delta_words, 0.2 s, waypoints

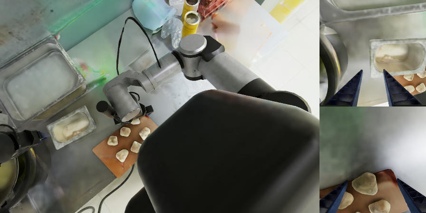R -109 771 109, 0 100 0, 94 0 34, 103. L -439 634 10, 3 97 22, 85 -14 51, 45. Camera 784, 0 98 21, 100 0 0

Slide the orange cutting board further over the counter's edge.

R left 3 near 6 tipaway 0 open 1 L right 0 close 1
